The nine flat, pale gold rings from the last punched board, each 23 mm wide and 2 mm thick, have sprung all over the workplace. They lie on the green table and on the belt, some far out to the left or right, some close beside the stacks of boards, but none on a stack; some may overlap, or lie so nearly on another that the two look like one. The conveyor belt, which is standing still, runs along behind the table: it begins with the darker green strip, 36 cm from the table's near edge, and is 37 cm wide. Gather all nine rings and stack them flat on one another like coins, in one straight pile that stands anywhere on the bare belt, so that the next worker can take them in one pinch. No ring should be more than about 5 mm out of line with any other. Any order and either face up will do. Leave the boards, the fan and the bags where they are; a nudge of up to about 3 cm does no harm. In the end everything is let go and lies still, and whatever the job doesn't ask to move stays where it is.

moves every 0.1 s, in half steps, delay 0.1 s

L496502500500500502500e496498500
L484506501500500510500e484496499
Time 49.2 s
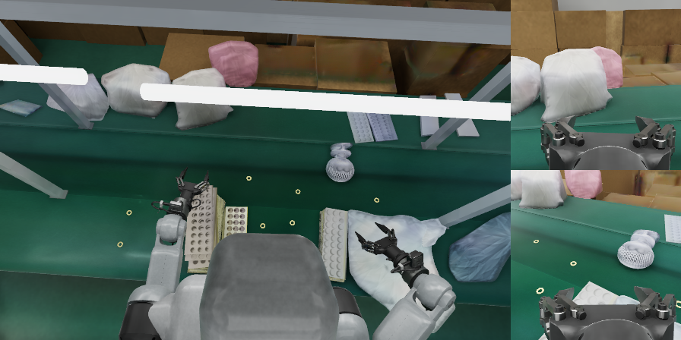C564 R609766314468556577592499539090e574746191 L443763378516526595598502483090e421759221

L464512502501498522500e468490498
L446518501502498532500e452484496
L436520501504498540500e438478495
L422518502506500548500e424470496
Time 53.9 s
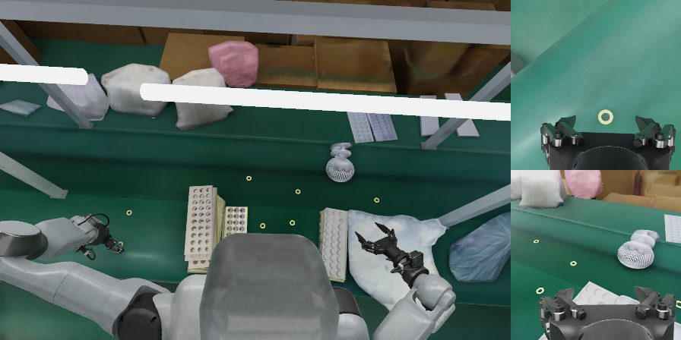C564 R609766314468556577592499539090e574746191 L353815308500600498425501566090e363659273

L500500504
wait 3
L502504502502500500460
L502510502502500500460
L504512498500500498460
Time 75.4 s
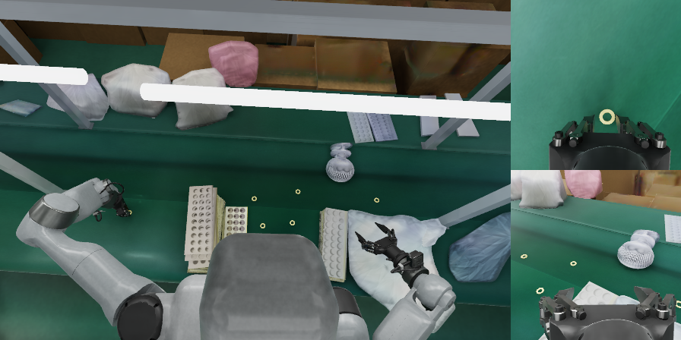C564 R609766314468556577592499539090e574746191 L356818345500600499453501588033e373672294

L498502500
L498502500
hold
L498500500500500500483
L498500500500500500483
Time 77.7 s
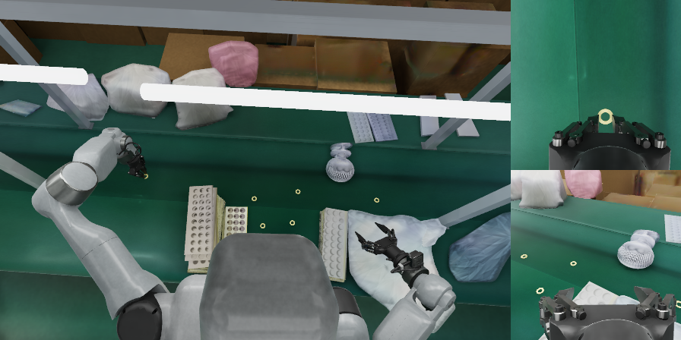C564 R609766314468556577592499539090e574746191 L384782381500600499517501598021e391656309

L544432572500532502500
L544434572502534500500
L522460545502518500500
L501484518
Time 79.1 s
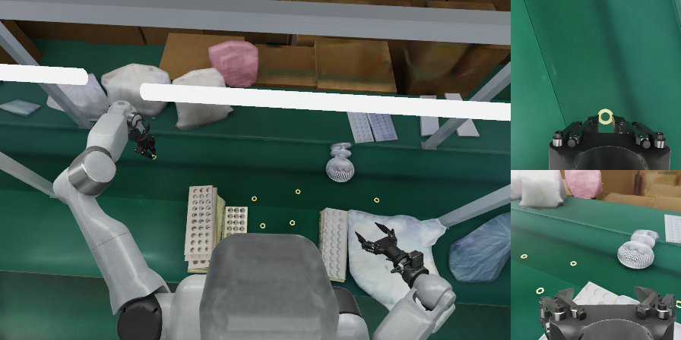C564 R609766314468556577592499539090e574746191 L392770393500600499537501593021e399655315

L540524506e512508509
L587548510500502502500e527520521
L636572505e542532530
L674590496498502500500e554542535
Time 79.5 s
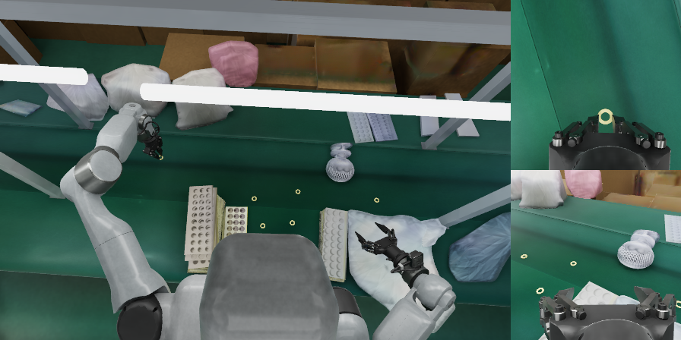C564 R609766314468556577592499539090e574746191 L405778396498600500535501594021e404659318

L697602480e562554537
L718606461498504500500e568562537
L729604441498506500500e572568533
L735596422498506496500e573572526
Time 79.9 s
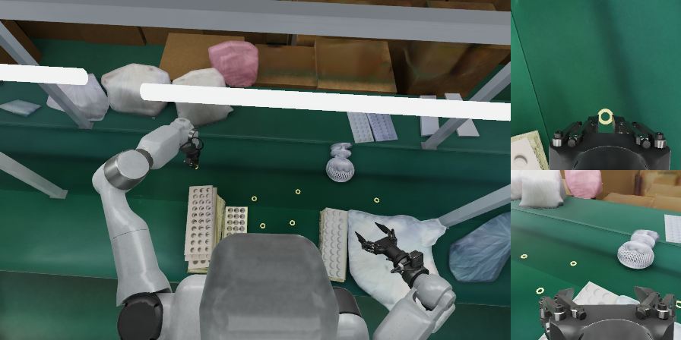C564 R609766314468556577592499539090e574746191 L445798390495600500535501594021e416670325

L726582409498506494500e571574521
L707566402498504496500e567570513
L685548401498504494500e562564507
L654532410498504494500e550552504
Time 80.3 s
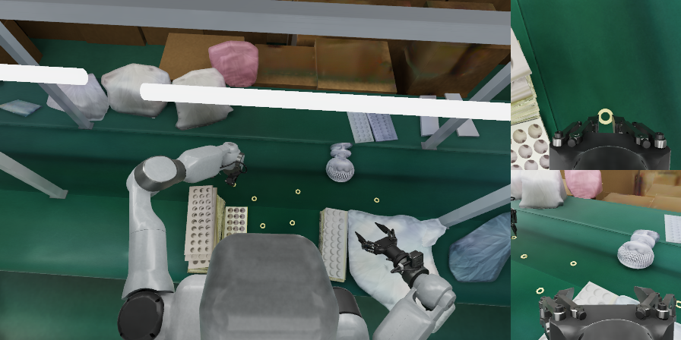C564 R609766314468556577592499539090e574746191 L486812372497600500536501593021e429683328

L611518431e538538500
L572508456e524524499
L533502480e508508500
L510500496
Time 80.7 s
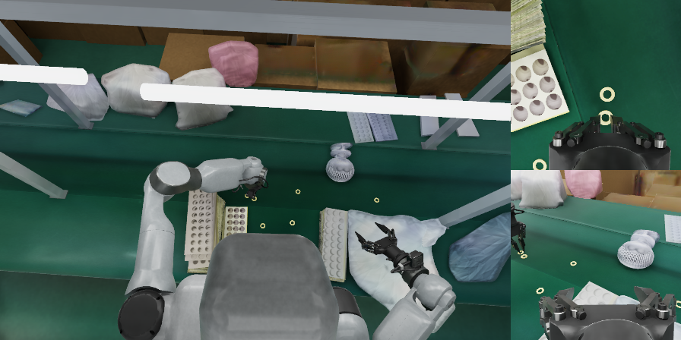C564 R609766314468556577592499539090e574746191 L501815363498600499537502593017e435689328

L504500500
L504500500
L504498500
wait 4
L502494500500500498521
L502490500500500498521
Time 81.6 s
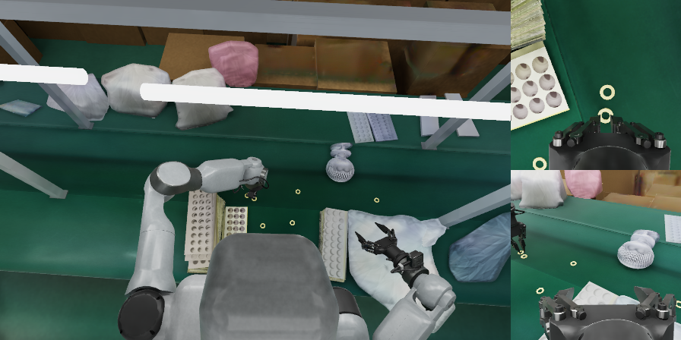C564 R609766314468556577592499539090e574746191 L502814363499600499537501593022e436689328

L498492502500500500515
Le504490502
hold
hold
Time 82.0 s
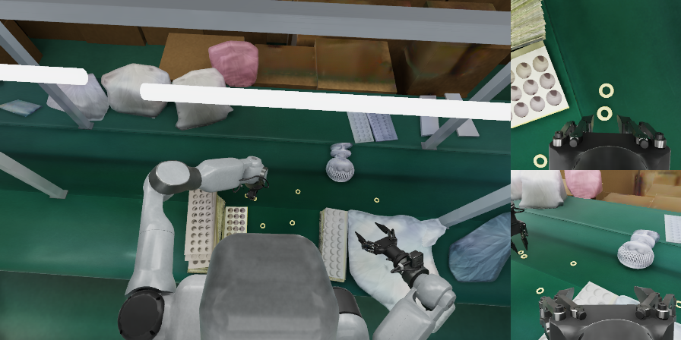C564 R609766314468556577592499539090e574746191 L502813363499600499537501593037e435688328

hold
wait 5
L484506509e490500498
L451516522e474502497
L435518529e468504496
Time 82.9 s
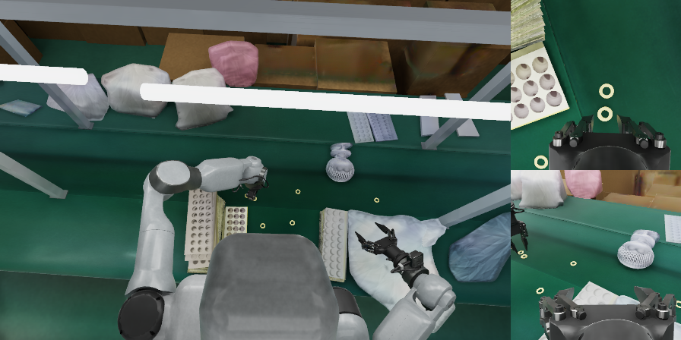C564 R609766314468556577592499539090e574746191 L499814364500600499539501592037e434688328

L455512520e478502497
L488504505
hold
hold
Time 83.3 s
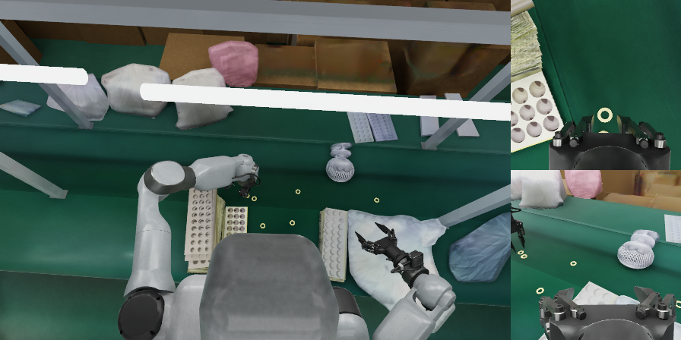C564 R609766314468556577592499539090e574746191 L493816367499600499537501593037e432689328

hold
L500508498500500500495
L498512500500500500495
L498516502
L500514504
L500510502
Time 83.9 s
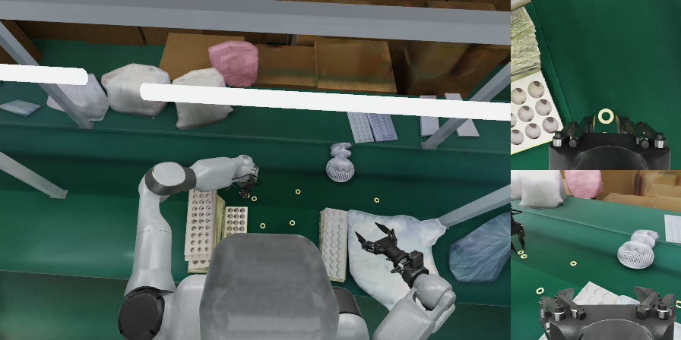C564 R609766314468556577592499539090e574746191 L493818367499600499537501593033e432690328

L498504502e508492502
L498502502e506490502
L496502502
hold
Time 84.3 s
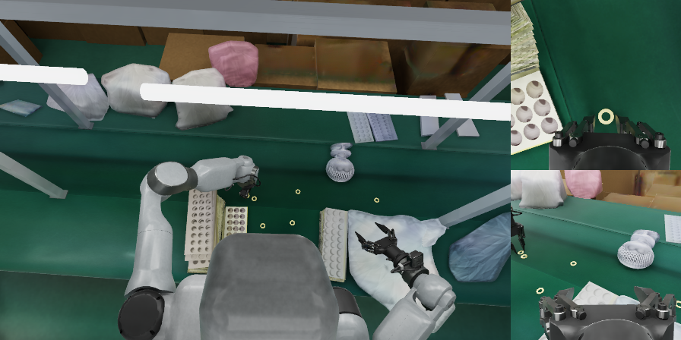C564 R609766314468556577592499539090e574746191 L493818367500600499537501593032e433689328

hold
L498502502502498500483
L498502502502498500483
L498500498498500500489
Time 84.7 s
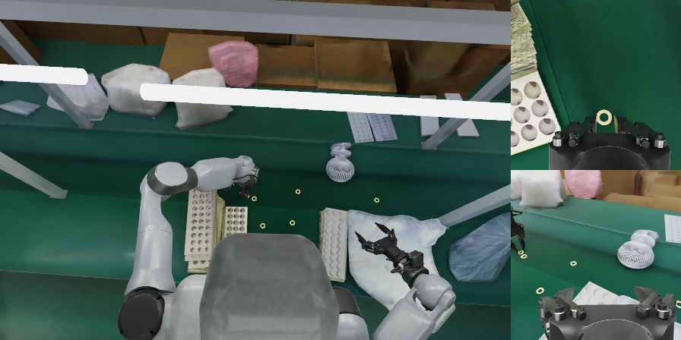C564 R609766314468556577592499539090e574746191 L493819368500600500537500593021e433689328

L500500496498500500495
L500500498500500500495
L500500500500500500495
L500488500500500500505
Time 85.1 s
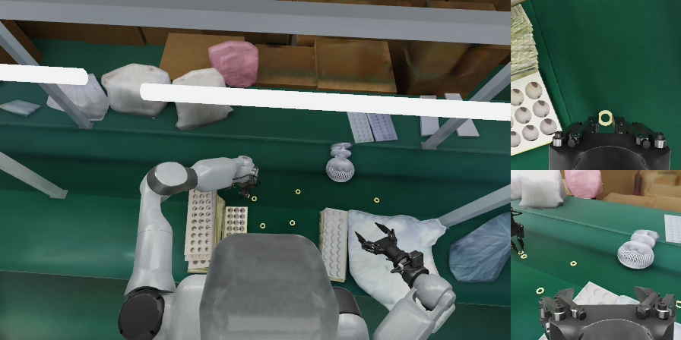C564 R609766314468556577592499539090e574746191 L493819367499600499537501593021e433689328

L500478500
L536456498
L574440496
L566454497
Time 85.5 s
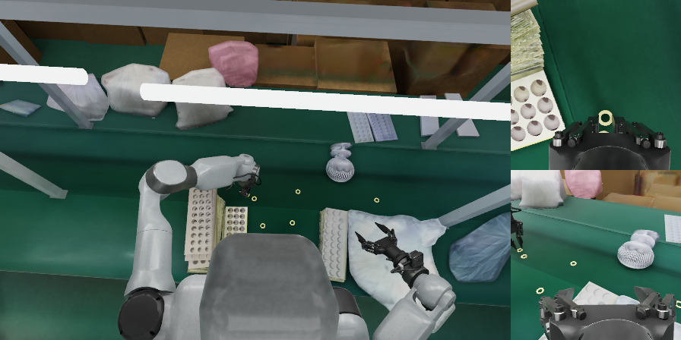C564 R609766314468556577592499539090e574746191 L498812367498600499536501593021e434686328

L526482499
hold
hold
hold
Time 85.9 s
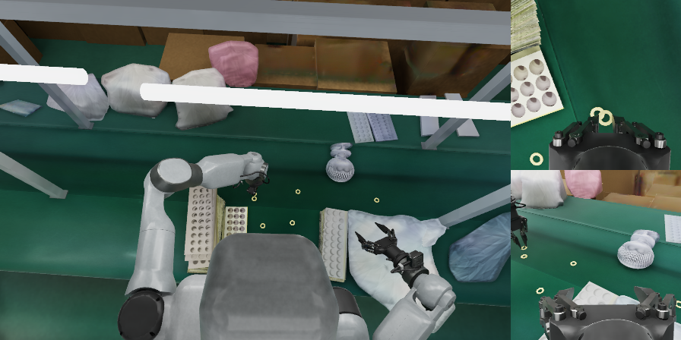C564 R609766314468556577592499539090e574746191 L502810366499600500537501593021e437686329

hold
L500508494e496508498
L499528480e490528496
L501534476e490534494
L505520482e496520496
L506502498
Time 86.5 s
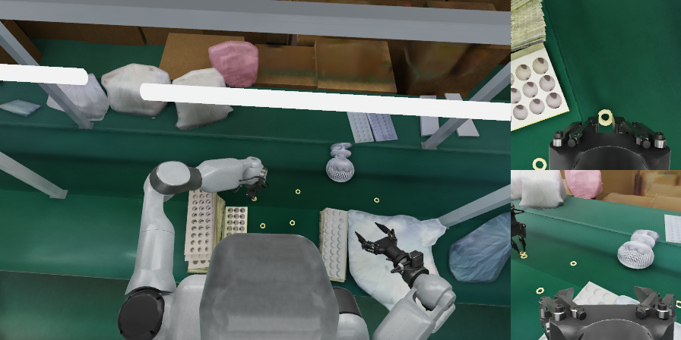C564 R609766314468556577592499539090e574746191 L501815363499600499537502593021e435689328

L504496504
L502498504
L502498504
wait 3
L500504500
L500510500
L500516500
L500518500
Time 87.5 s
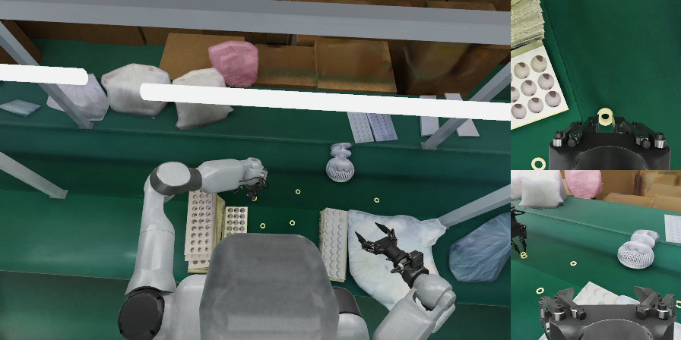C564 R609766314468556577592499539090e574746191 L502816363500600499537501593021e436690328

L500512498e514496501
L500506498e512492501
hold
hold
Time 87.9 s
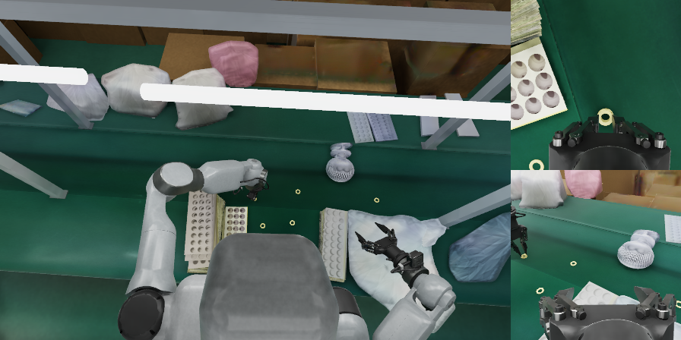C564 R609766314468556577592499539090e574746191 L502817363500600499537501593021e437690328

hold
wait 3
L500502500500500500514
L500502500500500500509
L500500498500500500506
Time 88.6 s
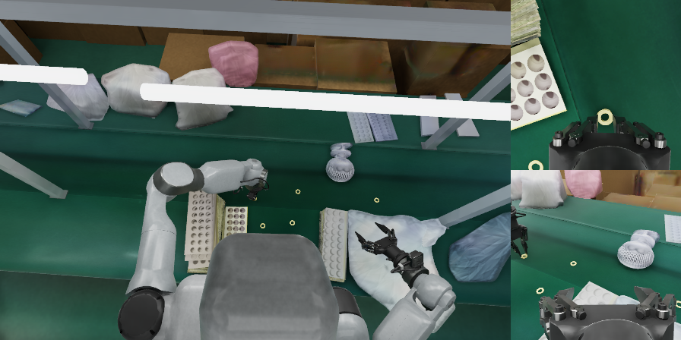C564 R609766314468556577592499539090e574746191 L502817363499600500537501593030e437690328

hold
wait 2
L500498500500500500508
L500494500500500500508
L500484500500500500505
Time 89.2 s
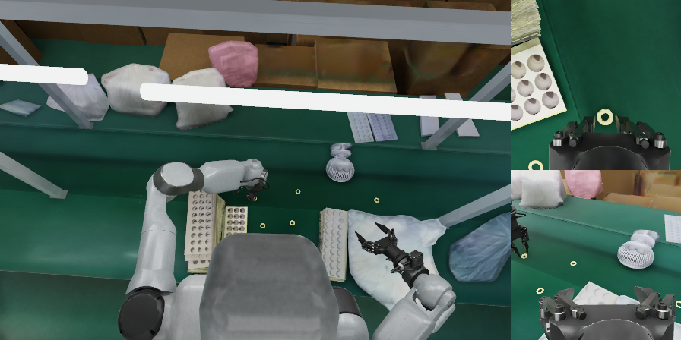C564 R609766314468556577592499539090e574746191 L502817363499600500537501593036e437689328

L498476500
L468446508
L441422513
L425410522
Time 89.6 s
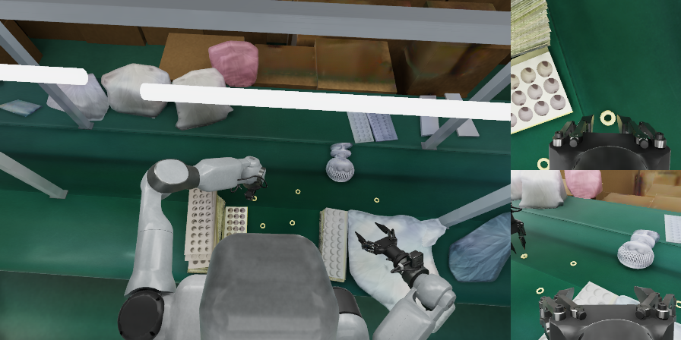C564 R609766314468556577592499539090e574746191 L495808365499600500537501593037e431682328

L429412515
L429414513
L427412516
L425412518
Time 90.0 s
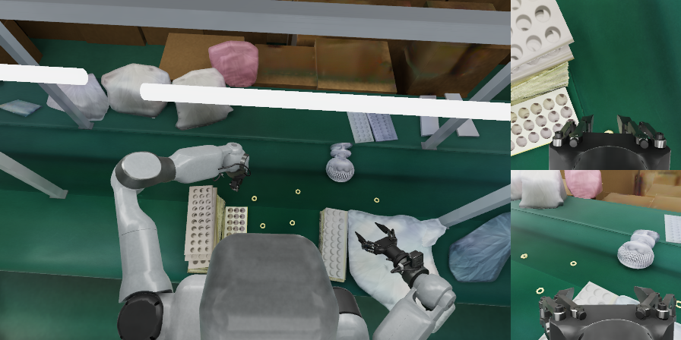C564 R609766314468556577592499539090e574746191 L481790368500600499537501593037e417668325

L425412518
L425414518
L425414518
L425414518
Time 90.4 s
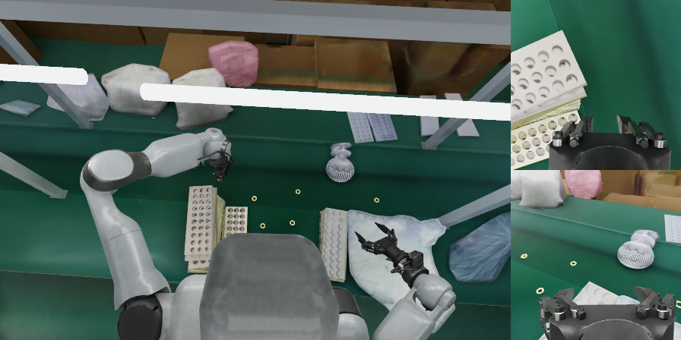C564 R609766314468556577592499539090e574746191 L465772371500600499537501593037e406656318

L425412520e462440460
L425412520e468442460
L423412520
L421414520
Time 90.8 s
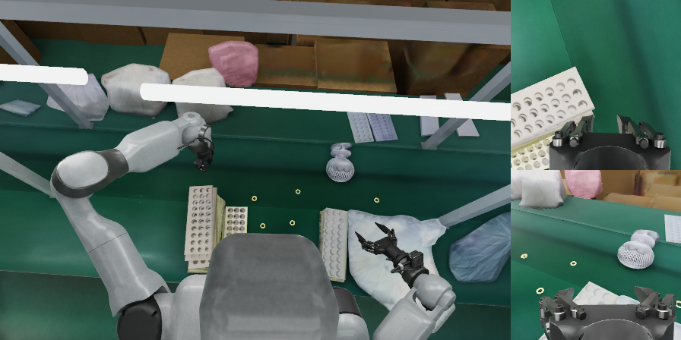C564 R609766314468556577592499539090e574746191 L451755374500600499538501593037e398646310

L421412524
L453446518
L483482511e504484492
Le508490500
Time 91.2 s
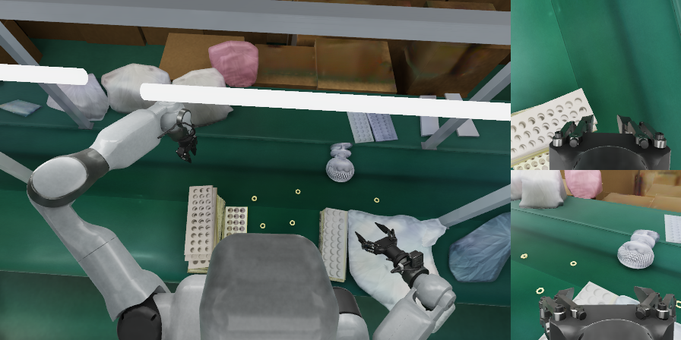C564 R609766314468556577592499539090e574746191 L441744377500600499537501593037e394641305

hold
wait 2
R502502500e504498500
R510506498498498498500e516490495
R522514493494496498500e536480492
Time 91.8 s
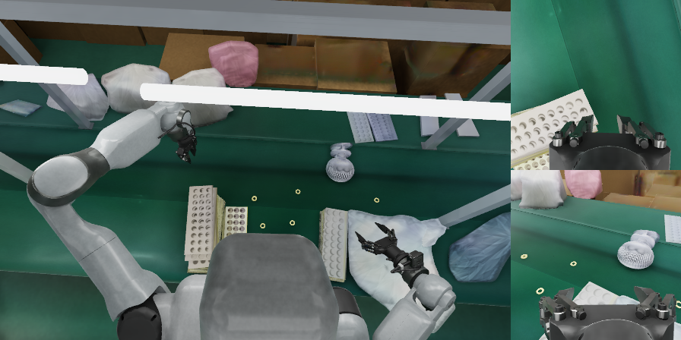C564 R610767314468556576592499539090e576745191 L441744377500600499537501593037e394641305

R534520490490496496500e556468489
R546524490486494495500e571454487
R553528487482492493500e586442490
R563532487480490493500e598428495
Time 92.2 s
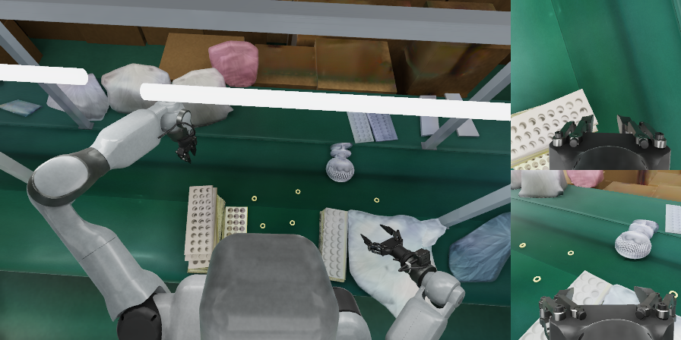C564 R618771312467563570591500542090e588737189 L441744377500600500537501593037e394640305

R567534487478490491500e604416501
R576536488473490489500e609404513
R580534492471488489500e614394529
R584532500471488487500e612386545
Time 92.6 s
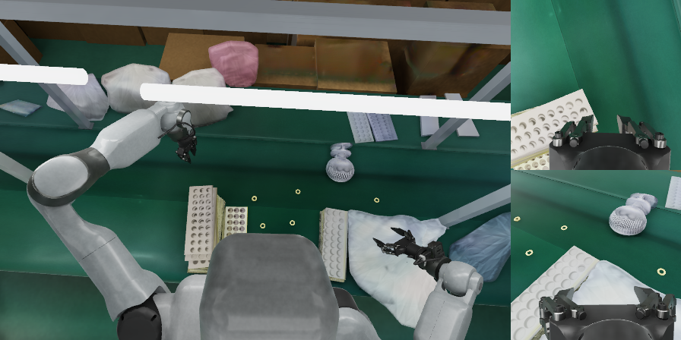C564 R633777310466575557588503548090e607720192 L441744377499600500537501593037e394640305

R586532506471488485500e607382563
R583534512469488485500e598382581
R581534522469488483500e589386604
R576534532469488483500e576394620
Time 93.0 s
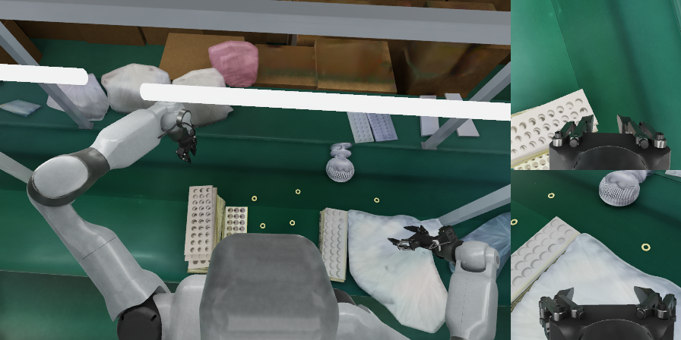C564 R649783313471587540585504553090e626698206 L441744377499600500537501593037e394640305

R568534543471488481500e561406637
R561538553473486481500e543418650
R545542564473484481500e528434659
R535546570475486479500e512452664
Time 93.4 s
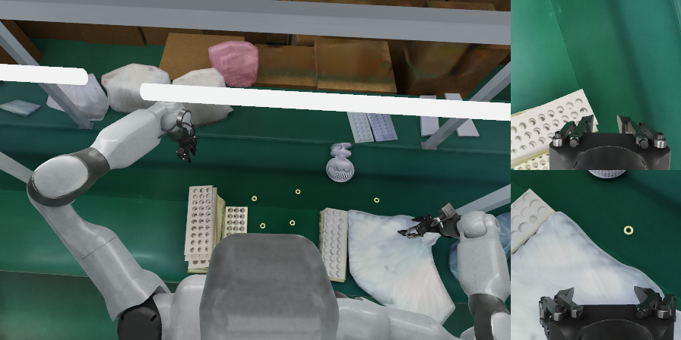C564 R662789323479595521581505558090e635683232 L441744377499600500537501593037e394640305

R518550579479484481500e496470660
R504554582483484483500e482486655
R494558582485482483500e471500648
R480560583487482485500e461514636
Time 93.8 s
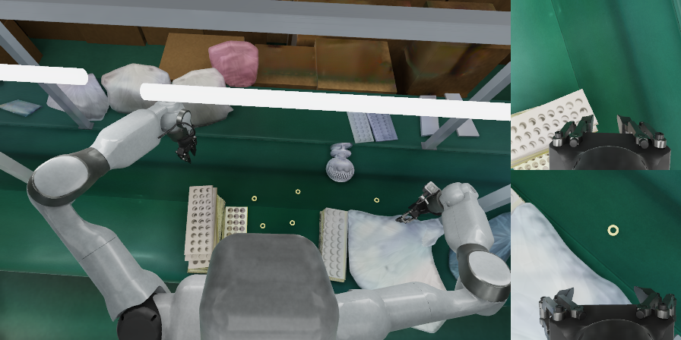C564 R665798339489599509576502565090e633678261 L441744377499600500537501593037e394640305

R470562580489484487500e456524622
R461560572491484488500e453528604
R457558562494486490500e452530588
R458552552496488492500e455530572
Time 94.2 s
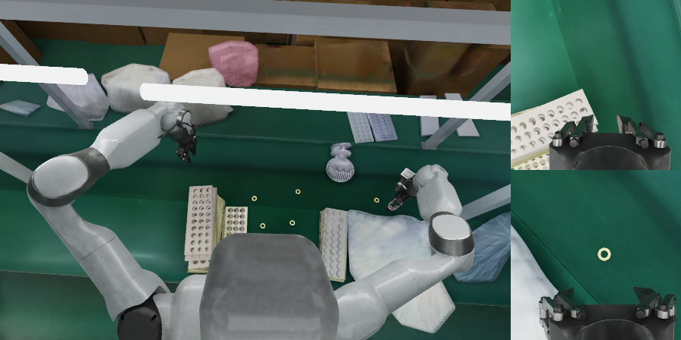C564 R658809354496600503569500572090e625682282 L441744377499600500537501593037e394640305

R464544540498490494500e463526556
R471532529498492496500e472522539
R483520517498494498500e481516523
R492508508e492508510
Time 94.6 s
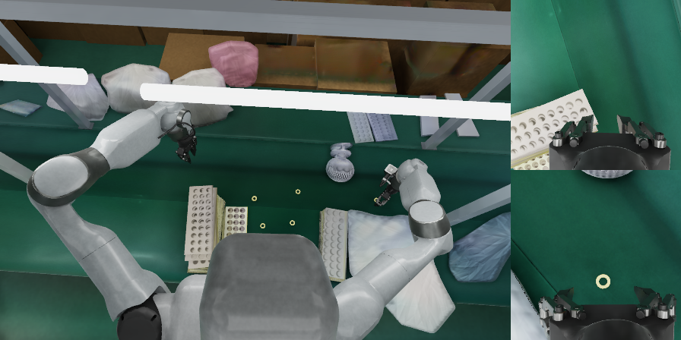C564 R653816360499600502565499576090e620686290 L441744377499600500537501593037e394640305

hold
hold
hold
hold
R498506500500500500460
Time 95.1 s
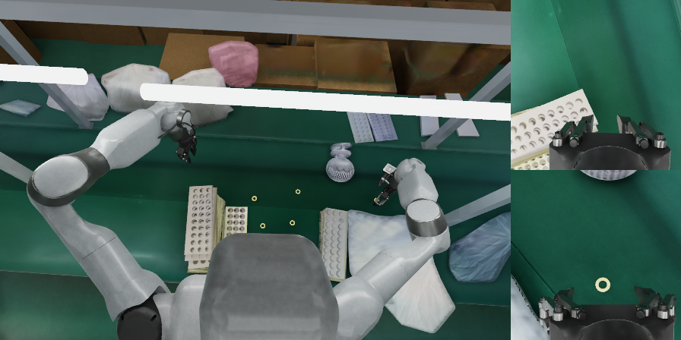C564 R653816360499600502565499576090e619687291 L441744377499600500537501593037e394640305

R498512500500500500460
R498510500500500500460
R500508502500500500471
R500508502500500500483
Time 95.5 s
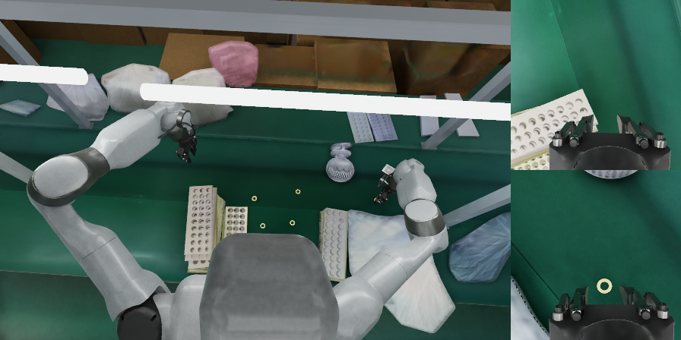C564 R652818360499600502565500576041e618688292 L441744377499600500537501593037e394640305

R500508500500500500492
R498510500
R500510502
R500510502
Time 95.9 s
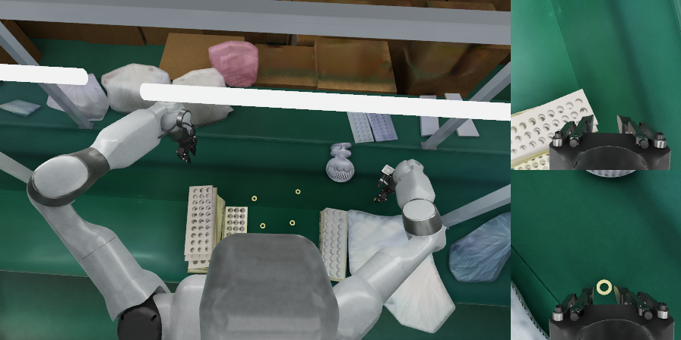C564 R652819360499600501565500576033e618689292 L441744377499600500537501593037e394640305

R500504502
hold
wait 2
R500500502502500500493
R500500502502500500493
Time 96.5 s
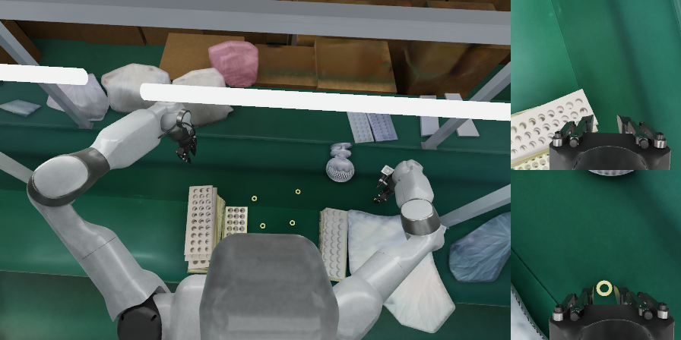C564 R652820360499600502565499576031e617690293 L441744377499600500537501593037e394640305

R500500498500500500495
hold
hold
hold
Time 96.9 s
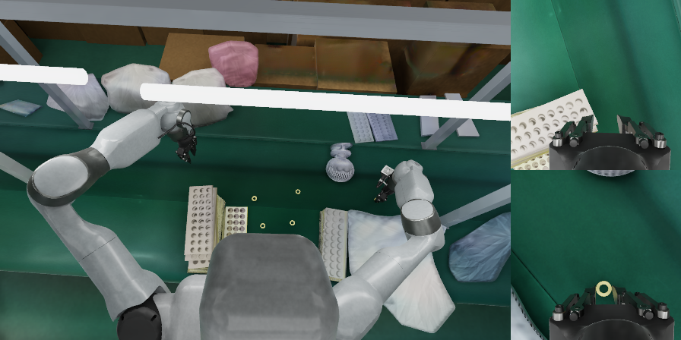C564 R652820360499600502565499576027e617690293 L441744377499600500537501593037e394640305

hold
R500502500
hold
R502502500500500500488
R502502500500500500488
R500502500500500500492
R498502500500500500494
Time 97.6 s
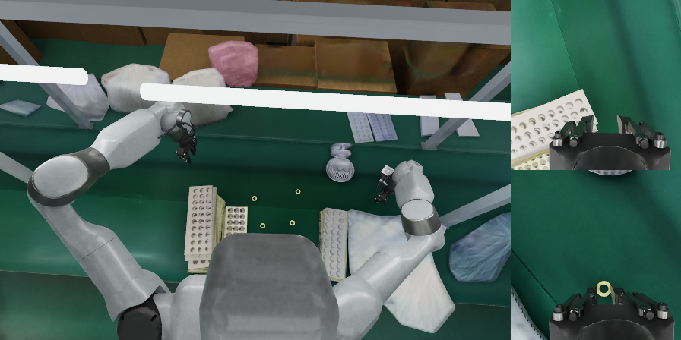C564 R653820360499600502565499576022e618690292 L441744377499600500537501593037e394640305

R498502500500500500494
R498502500500500500494
R498490500500500500504
R498480500
R477450511500486500500
R457426518500472500500
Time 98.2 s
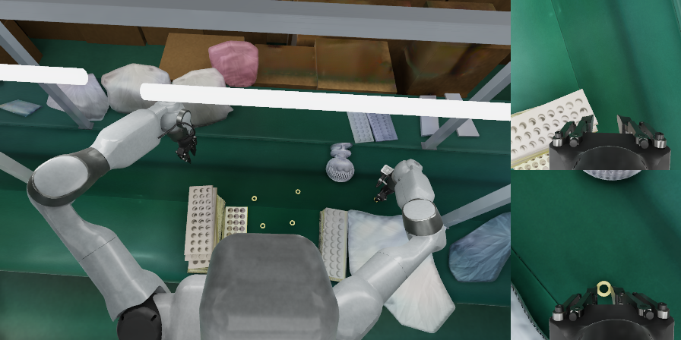C564 R651817360500600501562500579022e619686292 L441744377499600500537501593037e394640305

R437412529502464502500
R437412529502464502500
R439412527502464500500
R439414527502464500500
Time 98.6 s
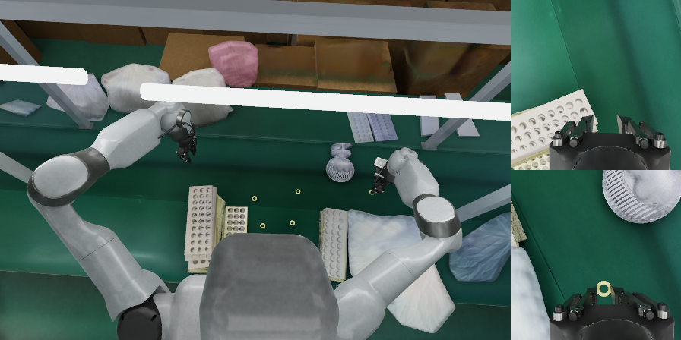C564 R638800366499600501539499592022e621675290 L441744377499600500537501593037e394640305

R437414527500464502500
R439414527500466502500
R439414529502464500500
R437414529502464500500
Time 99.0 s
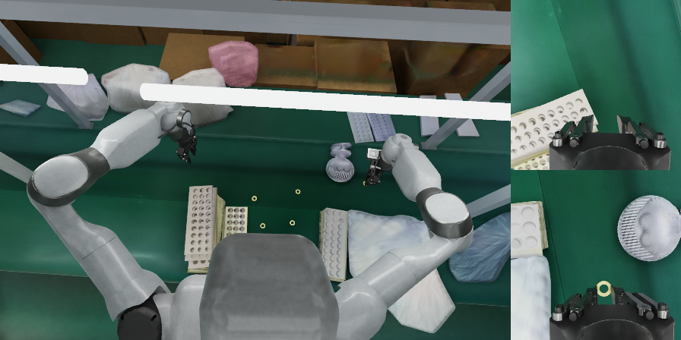C564 R625784372498600500515500599022e620666289 L441744377499600500537501593037e394640305

R437414527502464500500
R437414529502464500500
R463446518502478500500
R487478511502492500500
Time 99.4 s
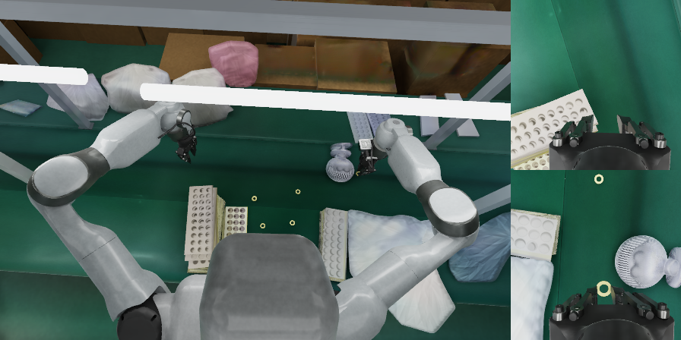C564 R614770377498600501493499600022e619660289 L441744377499600500537501593037e394640305

hold
hold
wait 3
R486508505498494496500e493502512
R441530521498478490500e470514542
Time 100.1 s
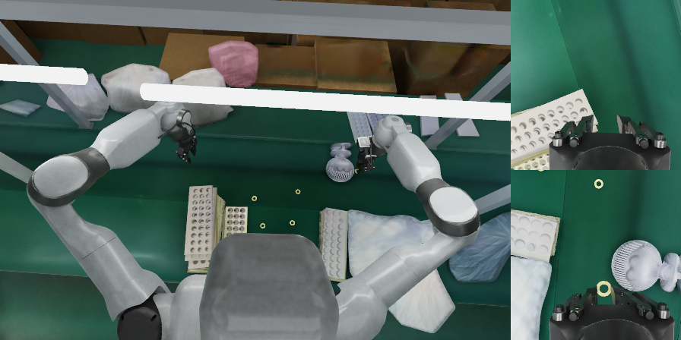C564 R614770377499600500491500600022e616660293 L441744377499600500537501593037e394640305

R366566539495454484500e440534581
R284606539493434484500e407562609
R208640516492420490500e382592618
R296598496492448498500e419566572
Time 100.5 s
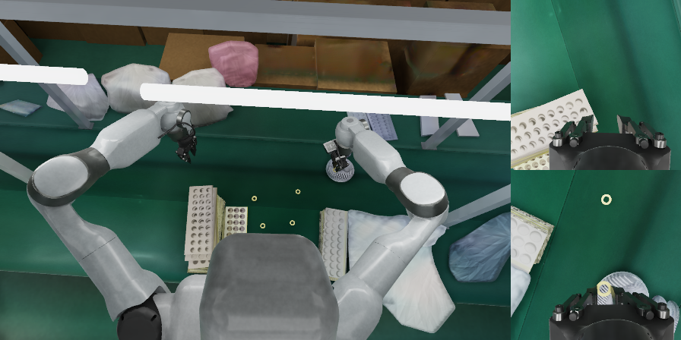C564 R579787385511599500453505588022e604669306 L441744377499600500537501593037e394640305

R268604467492448506500e411582562
R221614450496438510500e391608557
R267590441495454512500e414584542
R280576421495460514500e419582526
